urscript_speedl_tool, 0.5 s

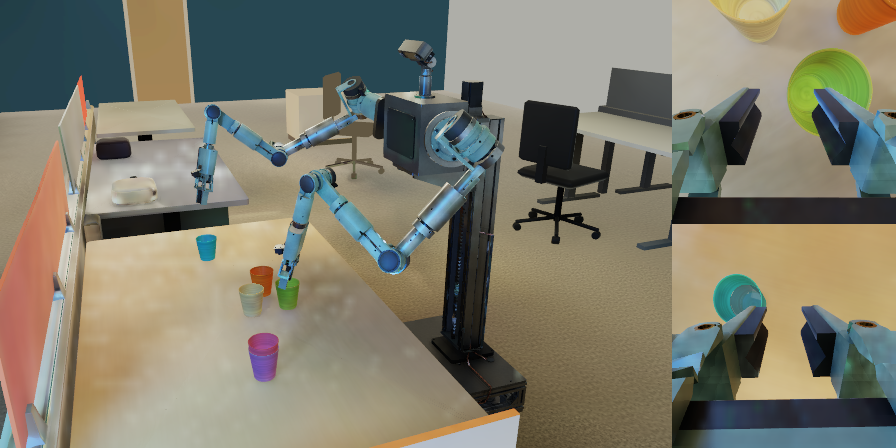R -507 680 2127, -15 96 -23, -59 10 80, 25. L -152 772 1622, -24 96 15, 22 -10 97, 38. Base. Head 0 51. Camera 884, 0 34 94, 100 0 0

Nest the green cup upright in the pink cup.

speedl(in_tool([0.000, 0.000, 0.000, 0.00, 0.00, 0.00]), a=5) # right
rq_move(166) # right
speedl(in_tool([-0.002, 0.004, 0.055, 0.00, 0.00, 0.00]), a=5) # left
rq_move(176) # left
set_base([0.000, 0.000, 0.000])
set_head([0.00, 0.00])
